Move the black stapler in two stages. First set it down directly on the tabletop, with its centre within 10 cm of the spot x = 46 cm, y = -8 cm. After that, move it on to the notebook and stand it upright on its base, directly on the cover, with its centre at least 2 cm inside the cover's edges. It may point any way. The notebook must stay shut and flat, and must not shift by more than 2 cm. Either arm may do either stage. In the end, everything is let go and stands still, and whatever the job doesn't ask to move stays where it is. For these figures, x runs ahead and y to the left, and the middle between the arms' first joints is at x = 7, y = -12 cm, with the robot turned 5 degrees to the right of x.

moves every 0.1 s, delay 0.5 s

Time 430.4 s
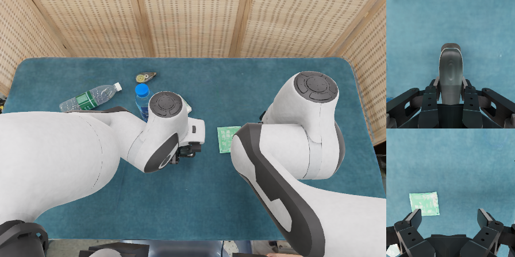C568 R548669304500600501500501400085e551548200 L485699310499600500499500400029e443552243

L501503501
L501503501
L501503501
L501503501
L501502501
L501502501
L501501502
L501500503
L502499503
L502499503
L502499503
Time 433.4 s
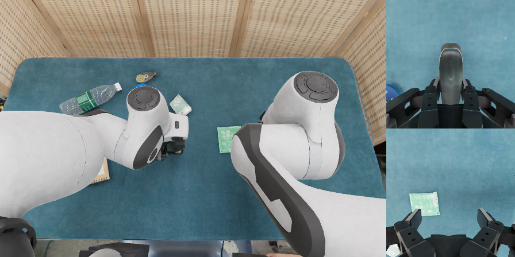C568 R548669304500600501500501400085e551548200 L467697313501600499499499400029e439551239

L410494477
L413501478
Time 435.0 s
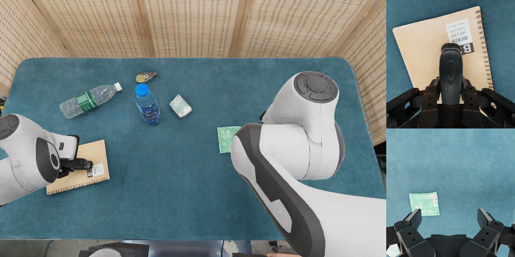C568 R548669304500600501500501400085e551548200 L395709302499600501501501400029e422553245

L502500500
hold
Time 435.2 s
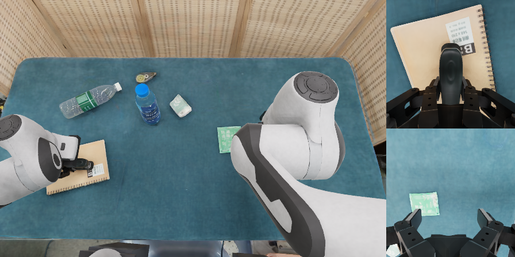C568 R548669304500600501500501400085e551548200 L395710302499600500501500400029e422553246

hold
hold
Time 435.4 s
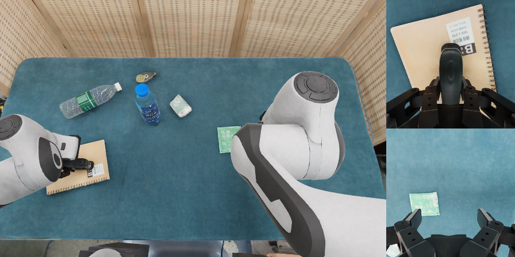C568 R548669304500600501500501400085e551548200 L395710302499600501501501400029e422554246

hold
hold
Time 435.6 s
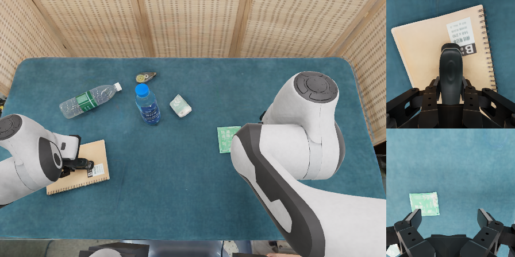C568 R548669304500600501500501400085e551548200 L395710302499600501500501400029e422554246

hold
hold
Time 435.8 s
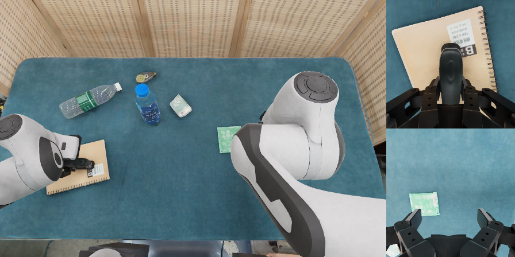C568 R548669304500600501500501400085e551548200 L396710302500600501500501400029e422554246

L501500500500500500540
L501500500500500500540
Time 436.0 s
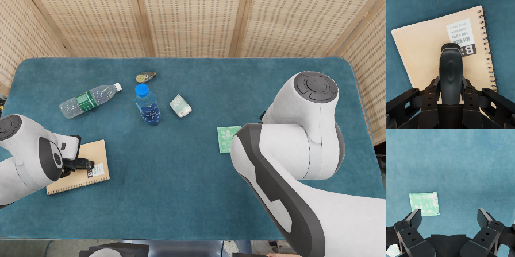C568 R548669304500600501500501400085e551548200 L395710302500600501500501400029e422554246

L501499500500500500540
L501499499499500500540
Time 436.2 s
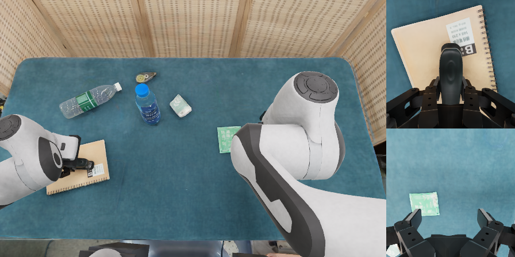C568 R548669304500600501500501400085e551548200 L395710302500600501500501400029e422554246

L501488499499500500536
L501478499499500500524
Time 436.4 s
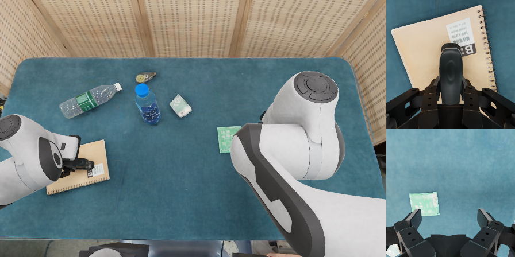C568 R548669304500600501500501400085e551548200 L395710302500600501500501400029e422554246

L501458499499500500513
L501440499
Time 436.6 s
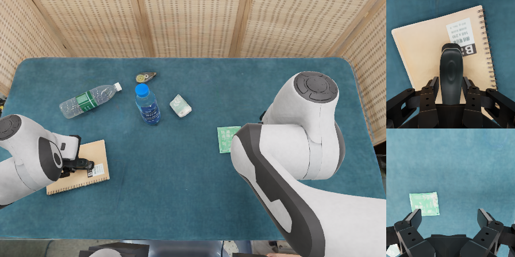C568 R548669304500600501500501400085e551548200 L395710302500600501500501400055e422554246

L501429498
L502426496
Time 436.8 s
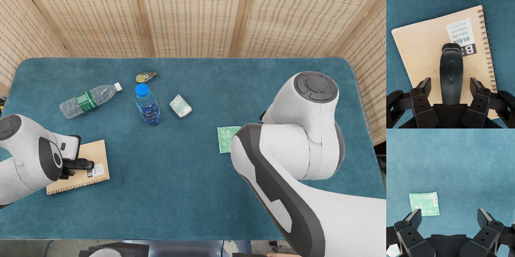C568 R548669304500600501500501400085e551548200 L395710302500600501500501400072e422553246

L502437493
L501450491
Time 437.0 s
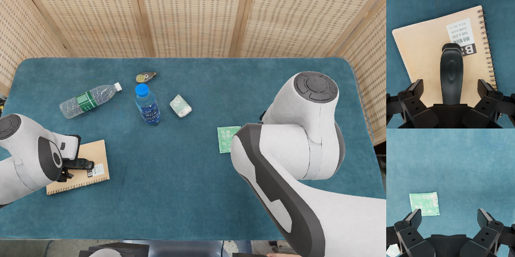C568 R548669304500600501500501400085e551548200 L395708303500600500498500400085e422553243

L500470490
L498485489499498502500
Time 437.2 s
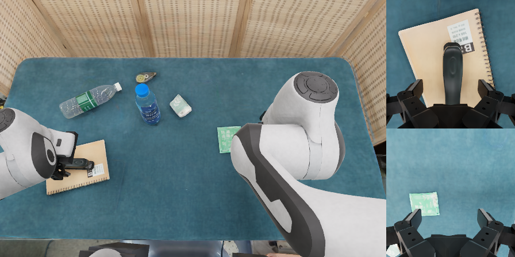C568 R548669304500600501500501400085e551548200 L395698304501600500498500400085e424550233

L498494489498498502500
L497498488497498502500
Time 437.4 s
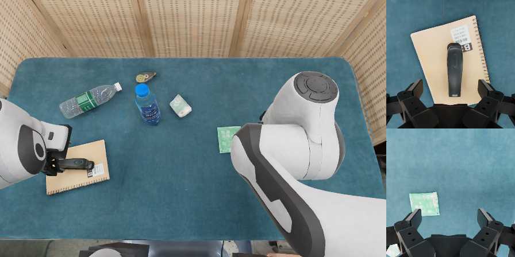C568 R548669304500600501500501400085e551548200 L396690305501600501498501400085e426548226

L498499488497498502500
L497499489497498502500
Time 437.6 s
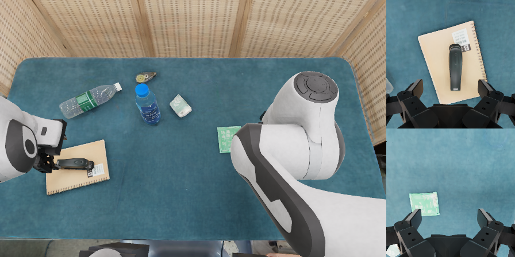C568 R548669304500600501500501400085e551548200 L396684305501600502498502400085e428548219

L498498491
L500497493
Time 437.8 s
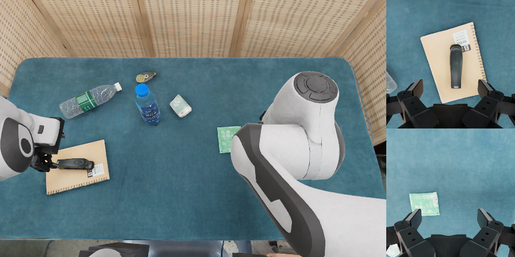C568 R548669304500600501500501400085e551548200 L396683305501600503498503400085e428548217

L501497496
L502497498
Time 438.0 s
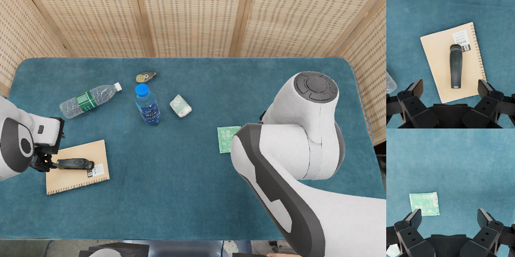C568 R548669304500600501500501400085e551548200 L396683305501600502498502400085e428548217

L502497499
L502498500
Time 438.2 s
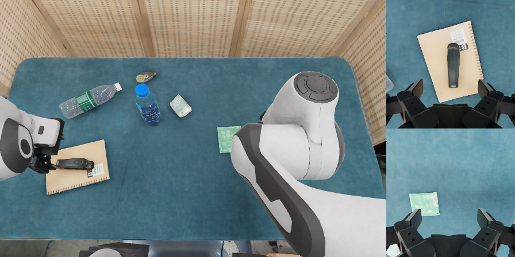C568 R548669304500600501500501400085e551548200 L395683303500600500499500400085e428548217

hold
hold
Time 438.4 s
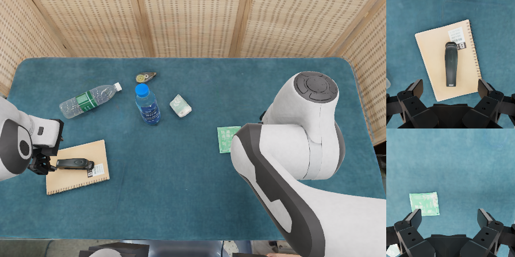C568 R548669304500600501500501400085e551548200 L395683302500600500499500400085e428548216

L501502501
L501502501
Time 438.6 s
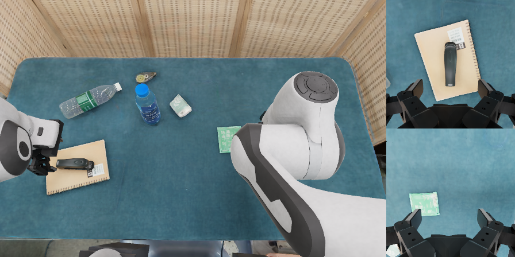C568 R548669304500600501500501400085e551548200 L395682302499600500499500400085e428548215

L500502501
L500501502
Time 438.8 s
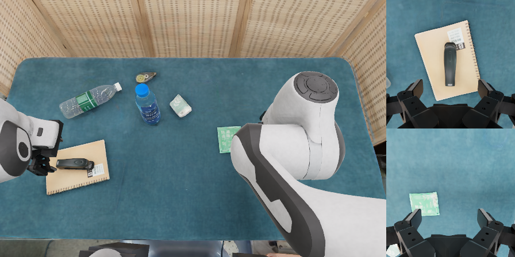C568 R548669304500600501500501400085e551548200 L395682302499600500499500400085e428548215

L499501501
L499501501
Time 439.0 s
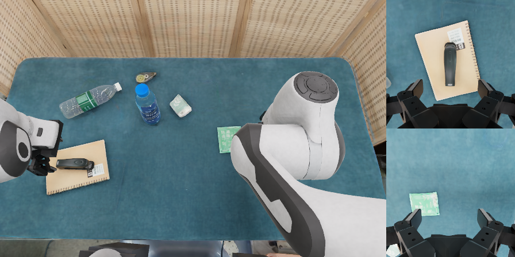C568 R548669304500600501500501400085e551548200 L396682302500600500499500400085e428548214

L499501501
L499501501
L499501502
L499501502
L499501502
L499501502
L499501502
L499501502
L499501501
L499501502
L499501501
L499501501
L499501502
L499501502
hold
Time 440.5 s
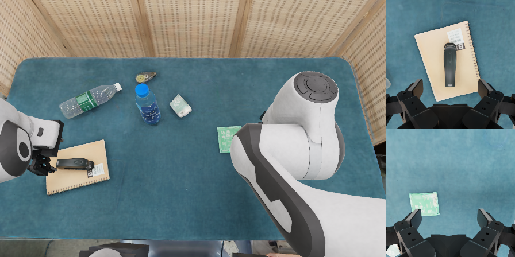C568 R548669304500600501500501400085e551548200 L396682302500600500499500400085e428548215

done
